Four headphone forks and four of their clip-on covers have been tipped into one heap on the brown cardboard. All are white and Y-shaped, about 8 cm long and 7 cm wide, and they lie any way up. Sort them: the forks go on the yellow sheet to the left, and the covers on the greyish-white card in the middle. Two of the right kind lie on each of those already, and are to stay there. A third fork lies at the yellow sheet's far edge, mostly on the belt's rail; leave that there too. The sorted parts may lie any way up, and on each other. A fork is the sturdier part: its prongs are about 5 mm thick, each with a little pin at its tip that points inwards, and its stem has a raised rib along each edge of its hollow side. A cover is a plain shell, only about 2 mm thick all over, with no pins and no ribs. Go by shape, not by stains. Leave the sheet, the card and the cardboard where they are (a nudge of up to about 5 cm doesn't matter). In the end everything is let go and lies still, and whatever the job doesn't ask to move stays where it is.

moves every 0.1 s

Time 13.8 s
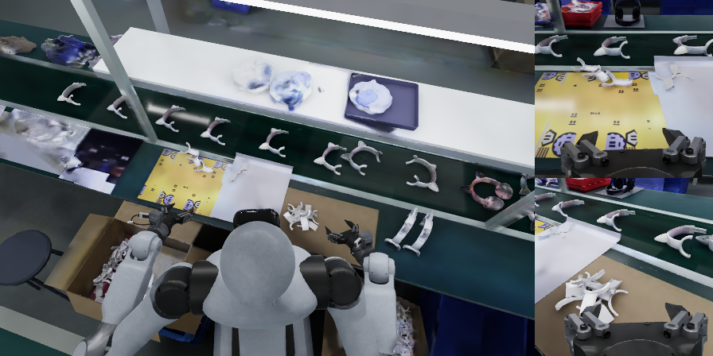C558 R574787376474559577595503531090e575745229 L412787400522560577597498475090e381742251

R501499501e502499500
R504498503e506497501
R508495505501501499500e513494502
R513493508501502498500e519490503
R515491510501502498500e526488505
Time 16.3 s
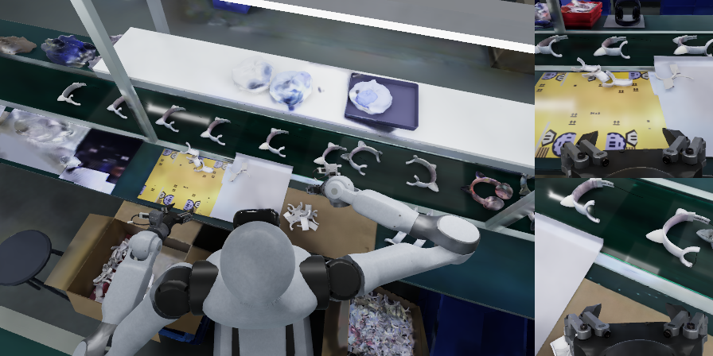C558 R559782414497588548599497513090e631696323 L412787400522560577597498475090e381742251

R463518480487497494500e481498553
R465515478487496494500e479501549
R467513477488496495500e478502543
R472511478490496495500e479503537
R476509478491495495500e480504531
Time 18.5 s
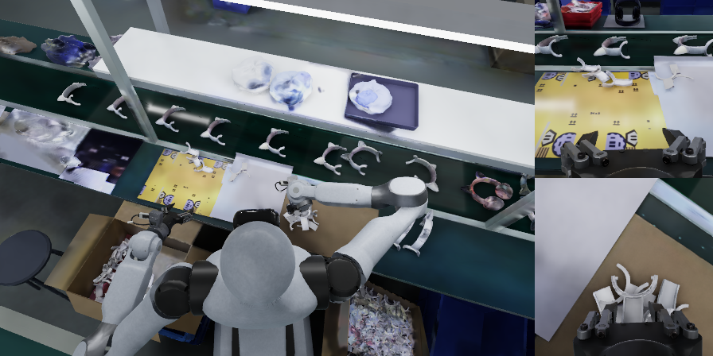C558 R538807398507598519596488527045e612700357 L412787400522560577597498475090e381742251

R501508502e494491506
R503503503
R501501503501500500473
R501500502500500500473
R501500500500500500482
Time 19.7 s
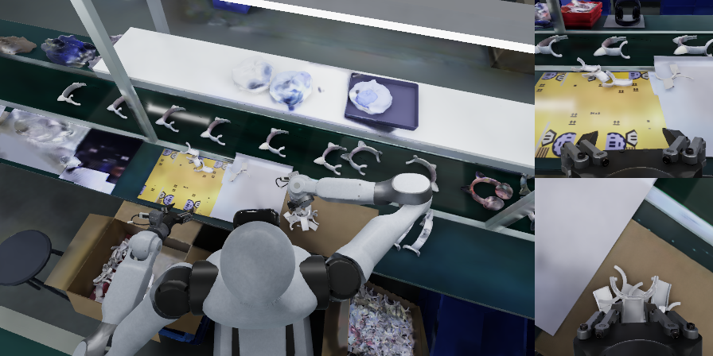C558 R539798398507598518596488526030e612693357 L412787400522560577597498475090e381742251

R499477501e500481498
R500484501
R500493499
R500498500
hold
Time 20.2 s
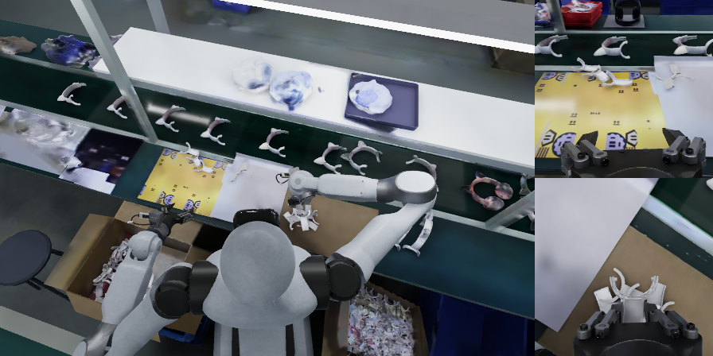C558 R539793399507598519596488527030e612689356 L412787400522560577597498475090e381742251

hold
R485499502501498502490
R470499505501496504490
R463500506501495505490
R464501508502494505490
R464501507502494506490
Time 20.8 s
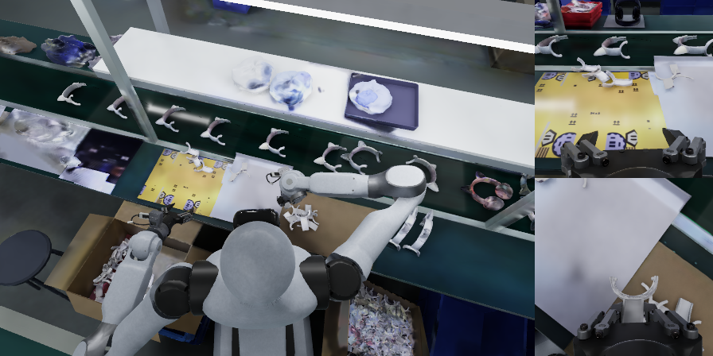C558 R523793401498598521594494534029e606689362 L412787400522560577597498475090e381742251

R464501507502494506490
R464501507502494506490e483498514
R464501507502493506490e482497514
R466501508503493505490
R466503508503494505490
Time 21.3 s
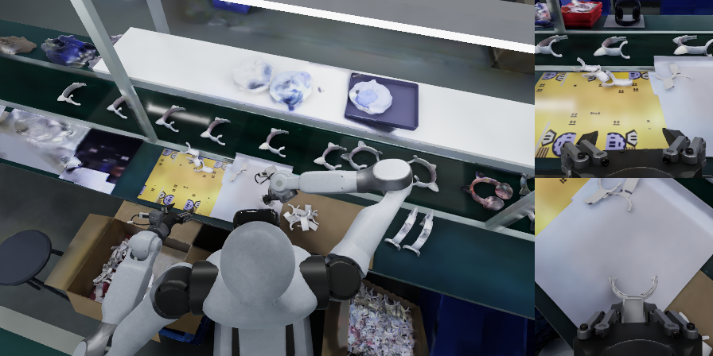C558 R504793405485596525589502545029e598690369 L412787400522560577597498475090e381742251

R464504506502494506490
R464504506502494506490
R464504507503494506490e481501512
R464504507503494506490e480500512
R467504508504494505490
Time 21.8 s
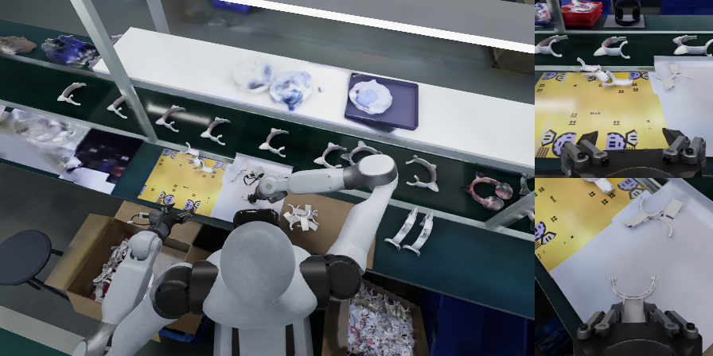C558 R485795409471592528583509556029e590693374 L412787400522560577597498475090e381742251

R466505507504495505490
R464506505503495505490
R464505506503494506490
R464504507504494506490
R465505507504495505490e479507509
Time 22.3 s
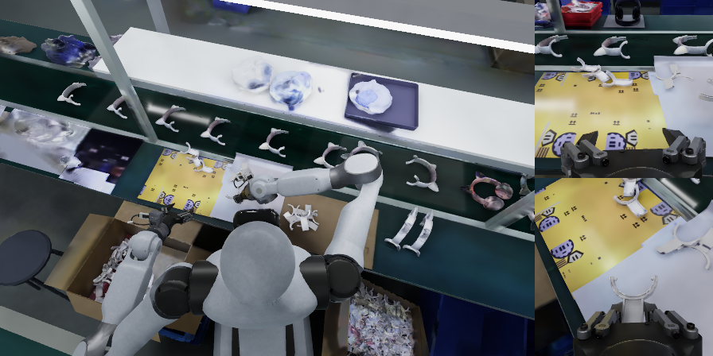C558 R467797413459586530575513565029e581698379 L412787400522560577597498475090e381742251

R464505506504495505490
R466506507505495505490
R466506506504495506490
R465506506504494505490
R465506508505495505490
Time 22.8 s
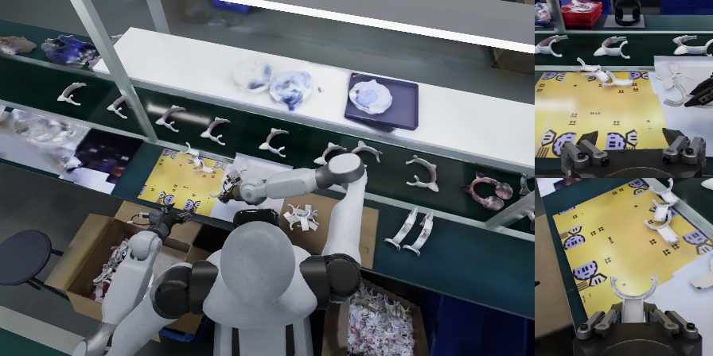C558 R448798416447578533567514573029e570703383 L412787400522560577597498475090e381742251

R465506507505495505490
R466507506504495505490
R465505507505496505490
R466506507505496505490e474508503
R465506506505495505490e473508503
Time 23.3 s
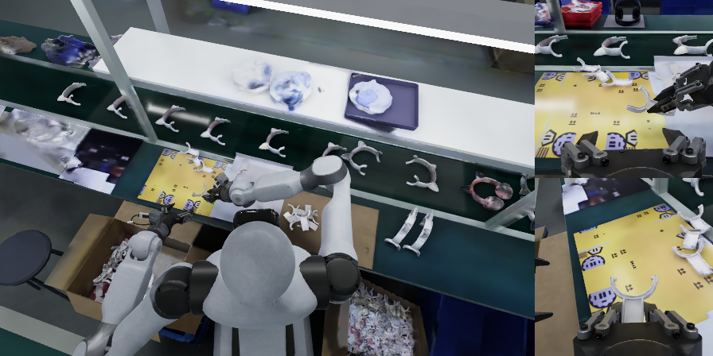C558 R429800419437569535558513580029e558708385 L412787400522560577597498475090e381742251

R467510508506496505490
R469513507505496505490
R474514505504496504490
R482509506504498502490
R491513502
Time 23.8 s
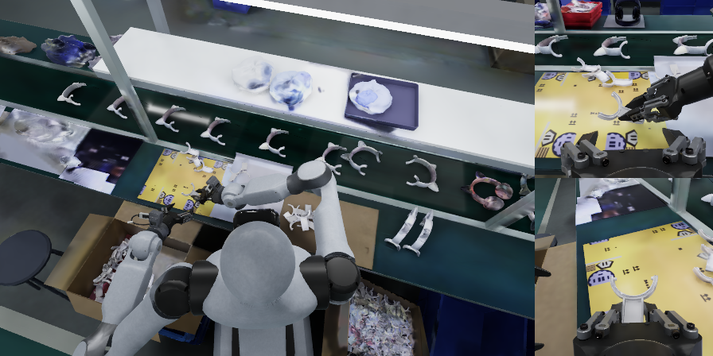C558 R416804422430562536552510585029e548715385 L412787400522560577597498475090e381742251

R495515500501500501490
R497516500
R498513500500499501490
R497510500
R499509500e494501500
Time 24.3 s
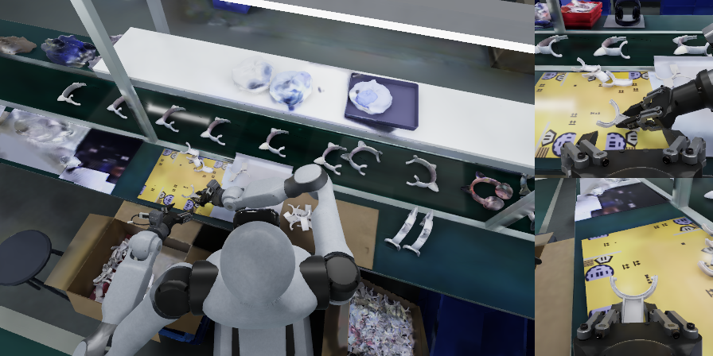C558 R415810423429560536552510585029e545719384 L412787400522560577597498475090e381742251

R498507499e493499500
R498506500501499500490
R498505501
R499506499
R499505499
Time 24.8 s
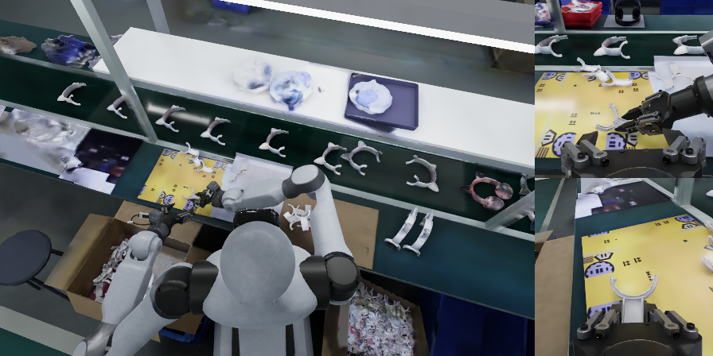C558 R414813423429560536551509585029e543719384 L412787400522560577597498475090e381742251

R499503499500500500515
R499502499500500500515
R499502498500500500512
R499501499
hold
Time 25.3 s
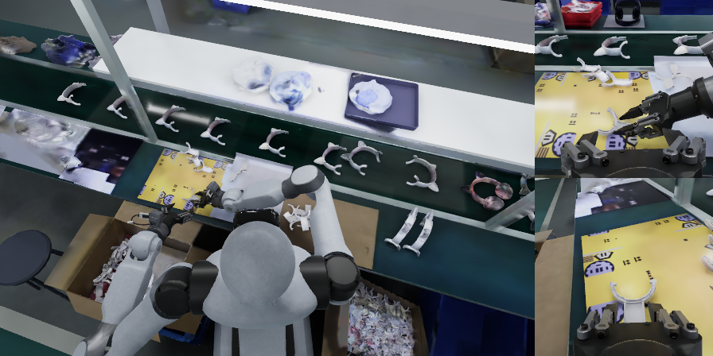C558 R414813423429560536551509585043e544719384 L412787400522560577597498475090e381742251

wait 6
R509480495499501499500
R518460491497503497500
R523462490496504497500
R526477486495504497500
R531488485494505495500
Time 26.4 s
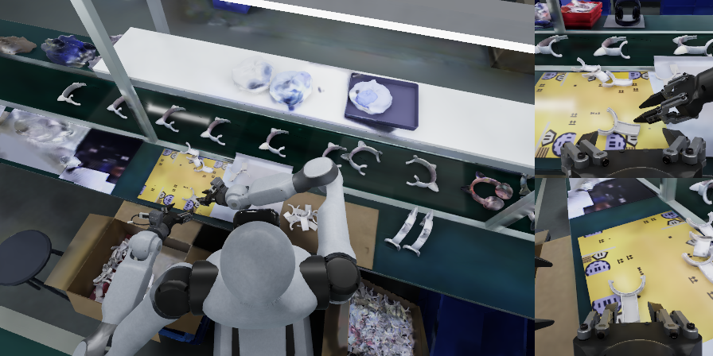C558 R426802419436567537558511580043e554709385 L412787400522560577597498475090e381742251

R531489487495505495500
R531493487496505496500
R533497488495505496500
R533497487495506496500
R534495489496506496500
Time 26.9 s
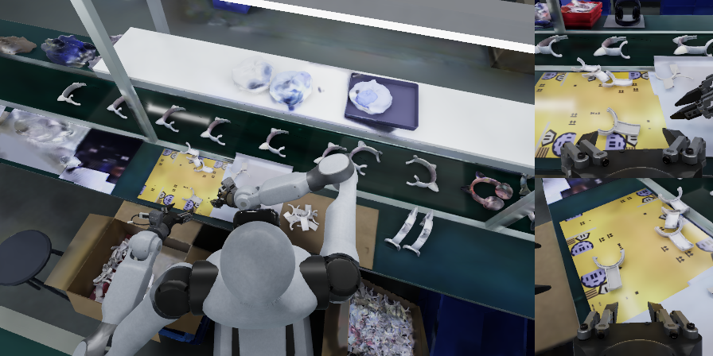C558 R444801413446576537568513572043e565704384 L412787400522560577597498475090e381742251

R533496486496505496500
R534496488496506495500
R533497487496506495500
R532496488496506496500
R533496488496506496500
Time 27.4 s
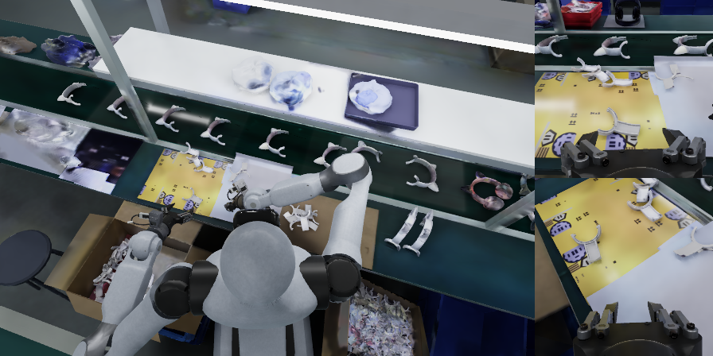C558 R462800407458583537577511563043e575700381 L412787400522560577597498475090e381742251

R534496488497507495500
R534497488497507495500
R533497487497506496500
R534497489497507496500
R534498488497507495500
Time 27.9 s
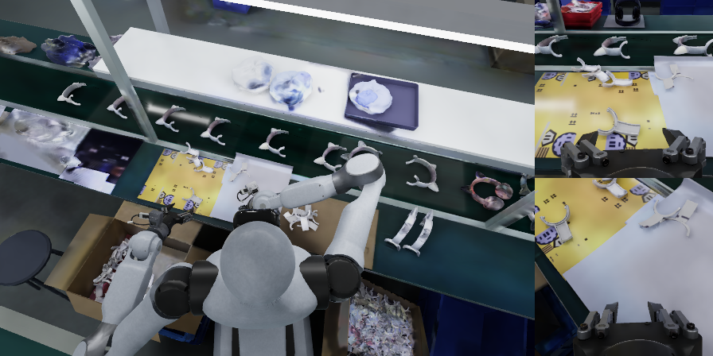C558 R480800402471588537586507551043e584696378 L412787400522560577597498475090e381742251

R534497488498507495500
R534497488498507496500
R534498488497507496500
R535498488498507495500
R534497489499507495500
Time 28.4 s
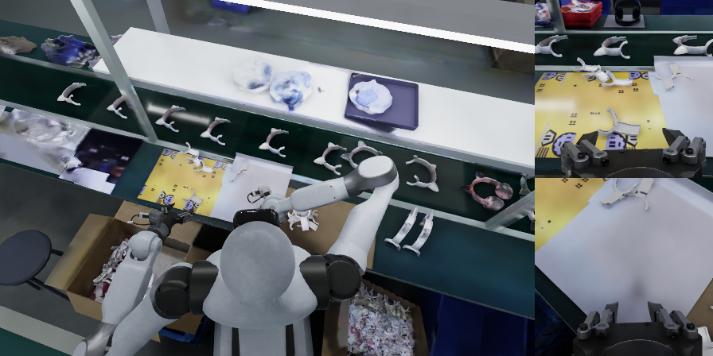C558 R498799396484592537592501539043e592693373 L412787400522560577597498475090e381742251

R534498487498507495500
R534498488498507495500
R534497489499507496500
R534497489499508496500
R535498487499508495500
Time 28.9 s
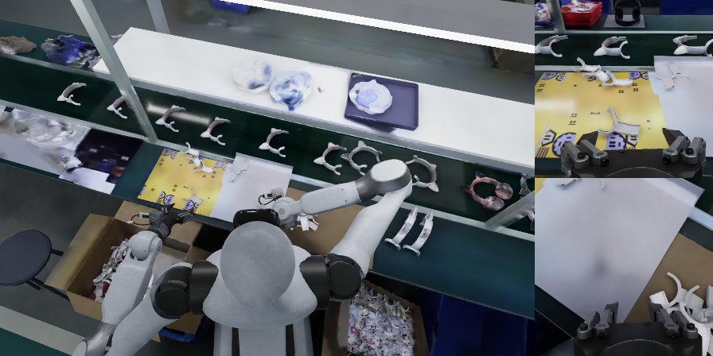C558 R517798390497593536596493525043e600691368 L412787400522560577597498475090e381742251

R534498488500507495500
R534498488499507495500
R534498488499507495500
R532498489500507496500
R528499490500506496500
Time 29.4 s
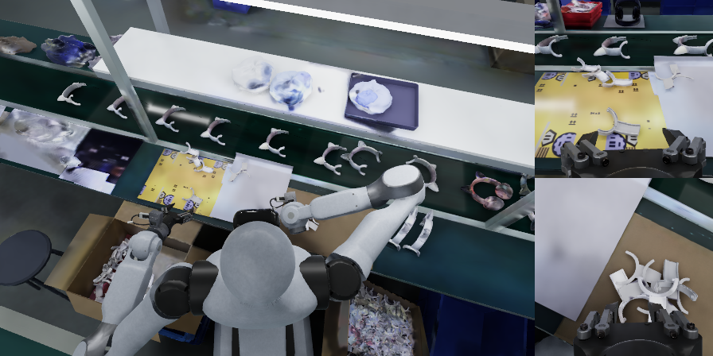C558 R534798385510593535598484513043e607689362 L412787400522560577597498475090e381742251

R521499493500505497500
R515504497501503499500e502491496
R512508500e500491498
R511508500500501499500
R509506500
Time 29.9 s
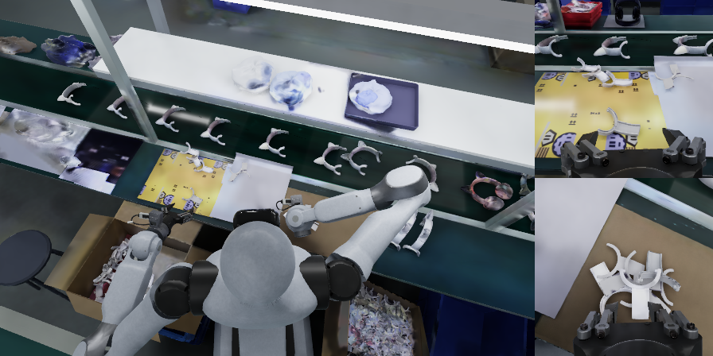C558 R541800383514593535598482509043e608687360 L412787400522560577597498475090e381742251

R507505501
R506505500500501499500
R505504500e497496502
R504504500e497494501
R505503501
